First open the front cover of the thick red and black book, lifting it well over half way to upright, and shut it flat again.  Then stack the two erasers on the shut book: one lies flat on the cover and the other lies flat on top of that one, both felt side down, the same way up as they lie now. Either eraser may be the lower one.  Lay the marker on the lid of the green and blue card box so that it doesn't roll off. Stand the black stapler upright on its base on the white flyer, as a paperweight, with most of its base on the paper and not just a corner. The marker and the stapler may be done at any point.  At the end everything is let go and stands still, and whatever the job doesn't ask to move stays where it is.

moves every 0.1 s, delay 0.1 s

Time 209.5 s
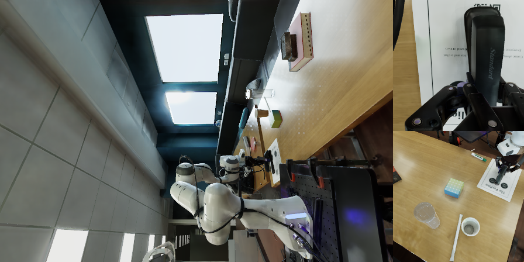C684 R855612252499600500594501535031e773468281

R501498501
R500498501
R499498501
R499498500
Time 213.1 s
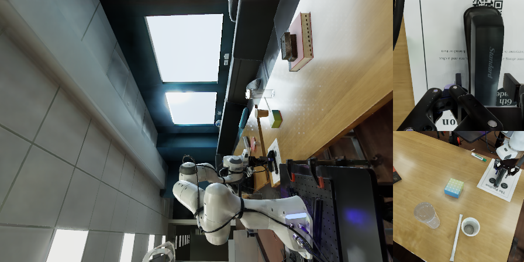C684 R855617252500600500594500534064e775471281

R498464501500487500520
R495459502501481501510
R486463505502476502500
R478470506502473503500
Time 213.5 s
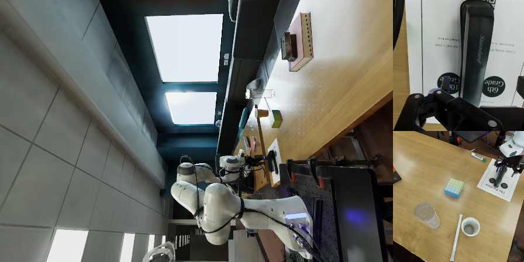C684 R859611251502600497591499542089e774469281

R468477507502472503500
R461482509502471504500
R454486511503471503500
R449487511502470503500
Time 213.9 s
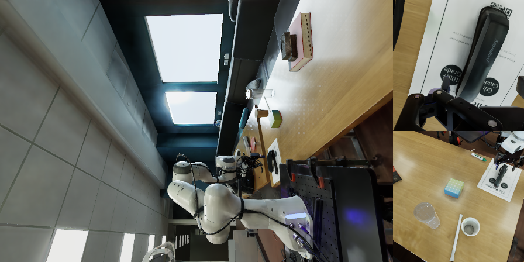C684 R856605251502600498577500563089e770463279

R444490512502471501500
R441492512501472500500
R449492511501479500500
R450493511501478500500
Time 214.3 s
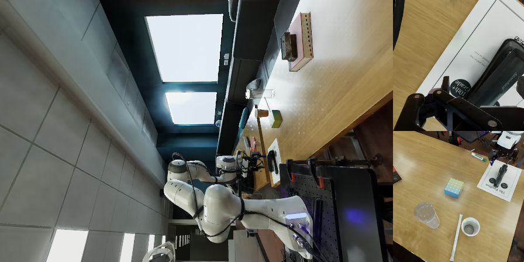C684 R842604253500600499555501583089e763457277

R451493511501476500500
R449494511501473499500
R447495511501472499500
R446495510501471499500
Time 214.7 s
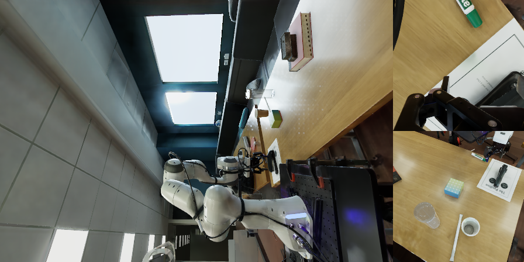C684 R830605255499600499535501594089e758452275

R446494510501471499500
R449493510501473499500
R455493509501475499500
R461492508500479499500
